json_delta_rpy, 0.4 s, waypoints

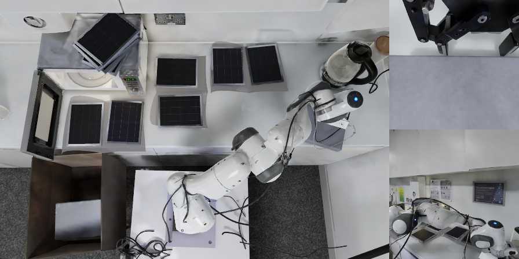R 489 -660 17, 25 -7 -97, -27 -96 0, 88. Camera -14 3 1410, 25 -1 -97, 3 -100 2

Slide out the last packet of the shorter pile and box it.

{"arm": {"position": {"x": -12.0, "y": 6.8, "z": -1.0}, "rotation": {"roll": 0.1, "pitch": -0.2, "yaw": 0.0}}}
